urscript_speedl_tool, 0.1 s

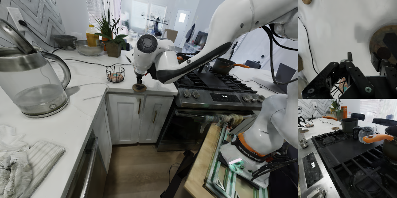R -24 315 616, -8 72 69, 8 69 -72, 39. Camera 382, 9 62 78, 99 -15 0

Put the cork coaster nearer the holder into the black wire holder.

speedl(in_tool([0.002, 0.075, -0.079, 0.47, 0.00, 0.00]), a=5)
rq_move(141)
